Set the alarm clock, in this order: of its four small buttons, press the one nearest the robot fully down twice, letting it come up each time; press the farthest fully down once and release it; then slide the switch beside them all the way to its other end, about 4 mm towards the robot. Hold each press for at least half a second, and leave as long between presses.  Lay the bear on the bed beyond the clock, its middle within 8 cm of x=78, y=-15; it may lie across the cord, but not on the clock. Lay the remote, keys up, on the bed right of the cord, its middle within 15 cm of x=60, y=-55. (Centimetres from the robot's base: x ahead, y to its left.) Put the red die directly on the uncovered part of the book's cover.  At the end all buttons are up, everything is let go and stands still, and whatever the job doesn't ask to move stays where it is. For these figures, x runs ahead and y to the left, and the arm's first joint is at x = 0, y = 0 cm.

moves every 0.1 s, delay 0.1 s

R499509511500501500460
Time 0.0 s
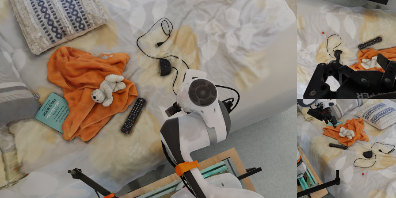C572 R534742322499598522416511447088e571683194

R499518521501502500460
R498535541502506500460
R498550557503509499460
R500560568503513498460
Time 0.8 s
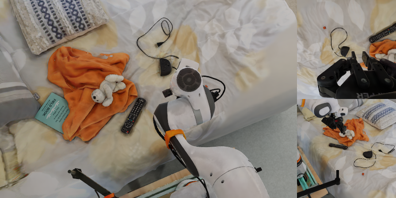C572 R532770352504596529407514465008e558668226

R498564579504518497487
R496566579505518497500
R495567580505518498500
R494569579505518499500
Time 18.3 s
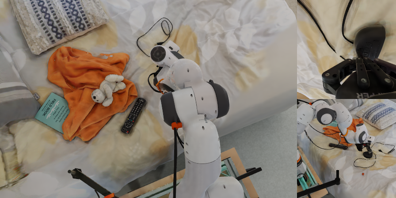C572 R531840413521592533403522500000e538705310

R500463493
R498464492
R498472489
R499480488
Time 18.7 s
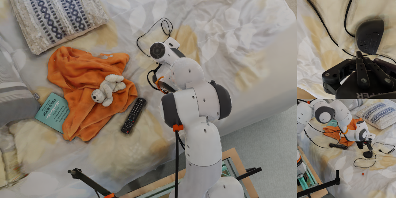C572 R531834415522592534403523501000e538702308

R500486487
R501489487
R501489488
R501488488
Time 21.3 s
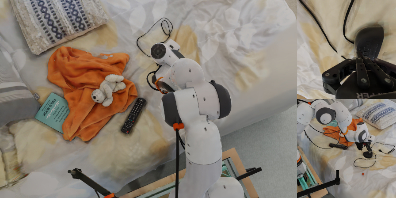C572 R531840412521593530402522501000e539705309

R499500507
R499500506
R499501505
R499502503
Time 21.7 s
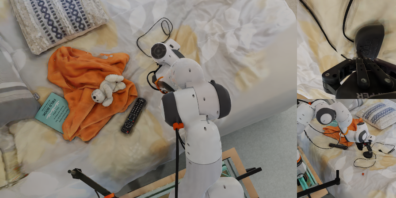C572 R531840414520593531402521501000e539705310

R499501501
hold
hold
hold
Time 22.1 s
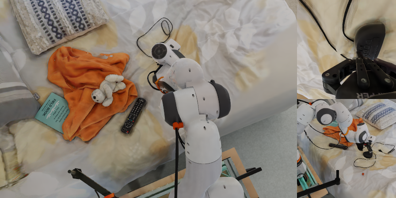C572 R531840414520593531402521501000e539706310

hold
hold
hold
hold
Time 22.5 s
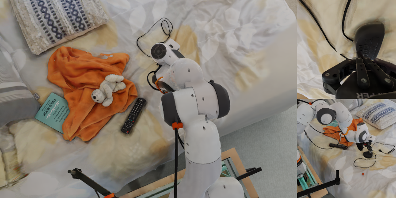C572 R531840414520593532402521501000e538706310

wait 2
R501502499
R500504499501500499500
R500506498
R500508498
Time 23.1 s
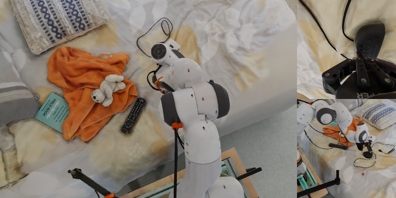C572 R531841414521592532402521502000e538706310

R499509498
R500510499
R501507499
R501505500
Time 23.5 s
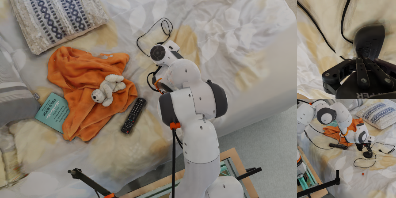C572 R531842414521592532402521502000e537707310

R500505500
R500505499
R500505499
R500505499
R500505499
R500505499
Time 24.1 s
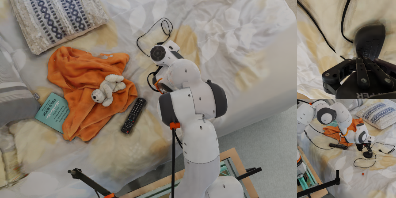C572 R531842414521592533402522502000e537707310

R500505499
R500505499
R500505498
R500504498
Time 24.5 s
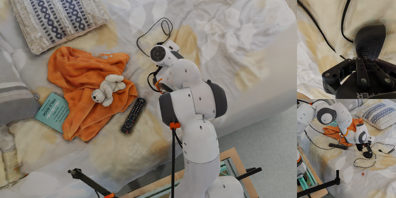C572 R531842414521592533402522501000e536707310

R500504498
R500504498
R500504498
R500504497
R501504495
R501504493
R501504491
R501504489
R501503487
R501503486
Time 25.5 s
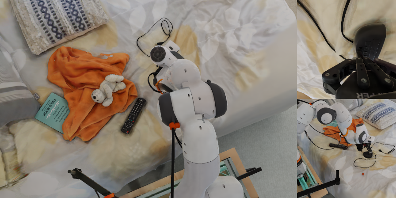C572 R531842414521592534402522501000e536707310

R501503484
R501503484
R501503484
R501503484
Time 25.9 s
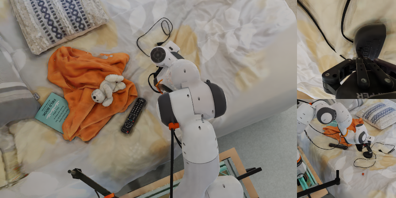C572 R531842414521591535402522501000e536707310

R501503485497501500500
R501503485497501500500
R501503485497501500500
R501503484497501500500
R501503485497501500500
R501503485497501500500
R501503485497501500500
R501503485497501500500
R501503485497501500500
R501503484497501500500
R501503485497501500500
R501503484497501500500
R501503484497501500500
R500502484497501500500
R500502483497501500500
R499502483497501500500
R499501483497501500500
R499501483497501500500
R499501483497501500500
R499501483497501500500
R499501483497501500500
R499501483497501500500
R499501483497501500500
R499501483497501500500
R499501483497501500500
R499501483497501500500
R499501483497501500500
R499501483497501500500
R499501483497501500500
R499501483497501500500
R499501483497500500500
R499501483497500500500
R499501483497500500500
R499500483497500500500
R499500483497500500500
R499499483497500500500
R499499483497500500500
R499498483497500500500
R499498483
R499497484
R499497484
R499496484
R499496485
R499495485
R499495485
R499495485
R499495485
R499495485
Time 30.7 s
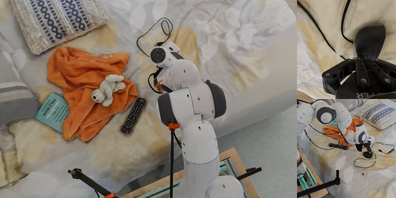C572 R531842413521592534402522502000e536706310

R499495487
R500496490
R500496494
R501496499
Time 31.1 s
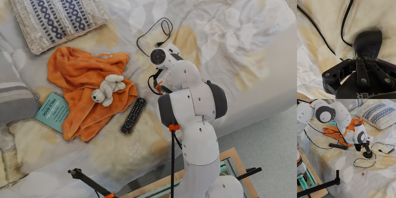C572 R530842409520592532402521501000e536705309

R502494504
R502494506
R502494506
R501494506
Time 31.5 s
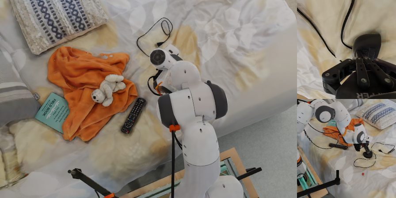C572 R531842409521593532402522501000e536704308

R501495506
R501497505
R500500504
R500501503
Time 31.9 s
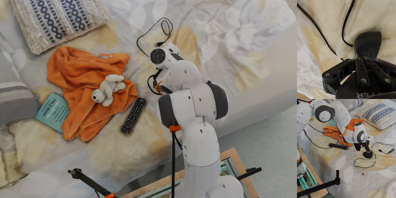C572 R531840409521592532402522501000e536703308

R500502503
R500502502
R500502502
R500502501
R499503501
R499503501
R499503501
R500502501
R500502501
hold
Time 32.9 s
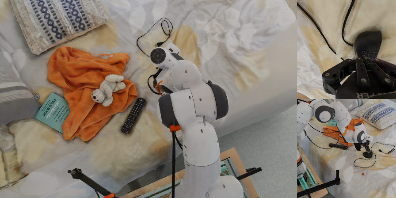C572 R531841410521592532402522501000e536704308

hold
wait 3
R500495501
R500491501
R500485501
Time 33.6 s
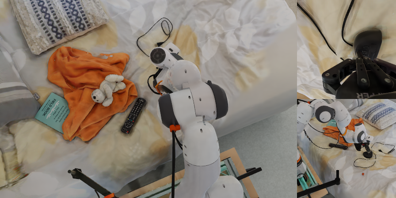C572 R531841410521592532402522501000e536704308

R501480501
R501476500
R501473499
R500474498
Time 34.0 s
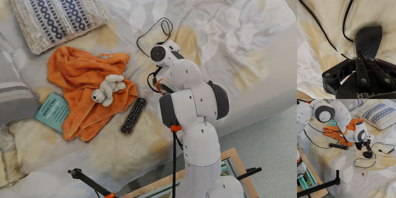C572 R531837412521592533402522501000e537703308

R500476497
R500482495
R500488493
R501492492
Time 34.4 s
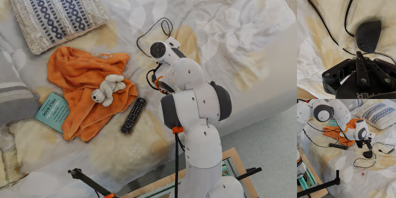C572 R531832414521592533402522501000e538701307

R501494492
R501494492
R500494492
R500494492
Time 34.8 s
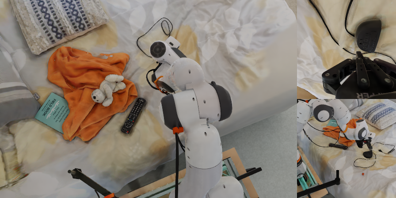C572 R531832414521592533402522501000e538700306

R500495493
R501497494
R501499496
R501500498
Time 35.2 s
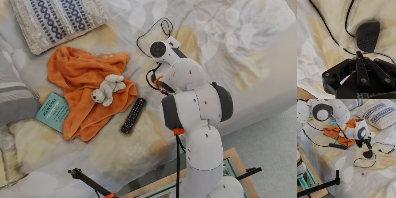C572 R531831412521592532402522501000e538699305

hold
hold
R499501502
R499501502
R499501502
R499501502
R499501502
R499501502
R499501502
R500501502
R500501502
R500501502
R500501502
R500501502
R500501502
R500501502
R500501502
R500501502
R500501502
R500501502
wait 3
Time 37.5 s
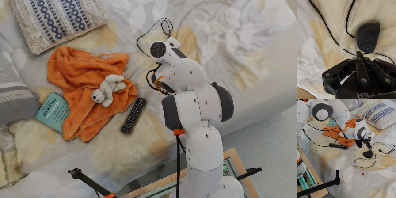C572 R531831412521592532402522501000e538699305

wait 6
R499509506
R499519512
R499525513
R499527513
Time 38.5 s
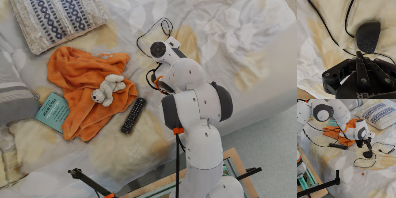C572 R531834413521592532402521502000e538701307

R499523509500500501500
R499518507
R500510505
R500504504
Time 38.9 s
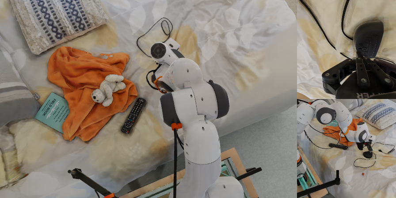C572 R531840415520593532402521501000e538706310

R500500502
hold
hold
hold
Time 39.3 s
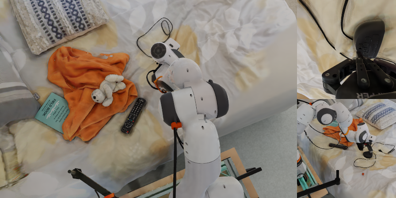C572 R531841416520593532402520502000e538707310

hold
R500501499
R500502497
R500503496499500499500
R500504495
R501505494
R500505493498500499500
R500505492
R500504491
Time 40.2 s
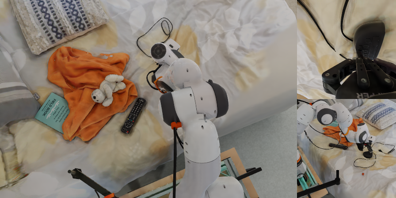C572 R531842415520593531402521501000e537707311

R500504491
R500504490498500499500
R500504489
R500504488
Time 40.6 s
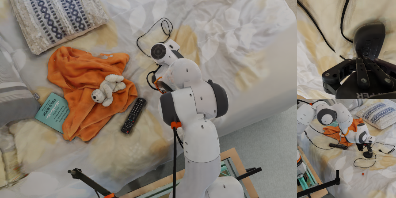C572 R531842414520593531402520501000e537707311

R500504487
R500503485
R501502484
R501501482
R501500481
R501499480
R501498480497500499500
R501498480497500499500
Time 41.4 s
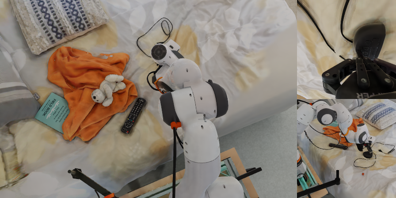C572 R531842414520593531402520501000e537707311

R501497480497500499500
R501497481497500499500
R501497482497500499500
R501496483497500499500
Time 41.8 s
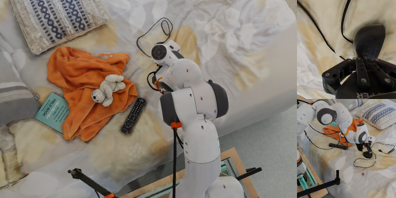C572 R531842413520593531402520501000e537707310

R500496484
R500495484
R500495484
R500495485
R500495485
R500495485
R500495487
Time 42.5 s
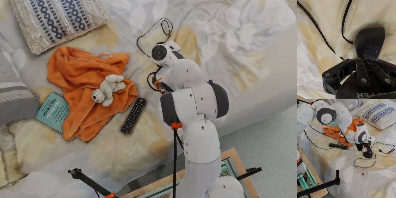C572 R531842411520593530402520501000e538705310

R500496490
R500496495
R500497499
R501499502
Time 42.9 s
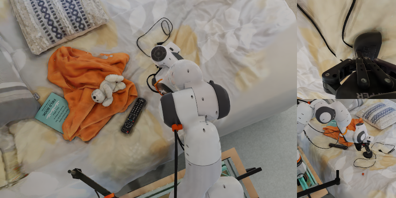C572 R531841409520594529402521500000e538704309

R501500503
R500501503
R500501503
R500501503
R500501503
R500501503
R500501503
R500501503
R500497503
R500492503
R501487504501500500500
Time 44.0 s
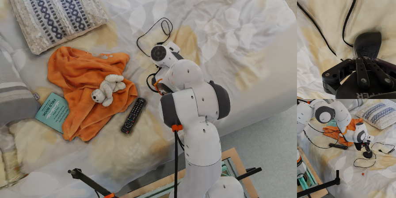C572 R531840410520594529402521501000e538703308

R501482503
R501478503502500500500
R500477503
R500479501
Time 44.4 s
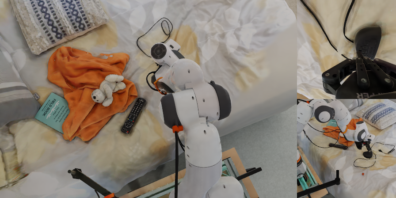C572 R531835412520593531402521501000e538701307

R500482500501500500500
R500488497
R500493495
R500496494
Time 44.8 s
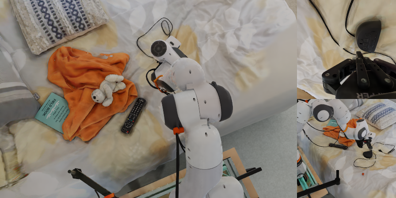C572 R531831413520592532402521501000e538700306

R500498493
R500498493
R500498493
R500498495
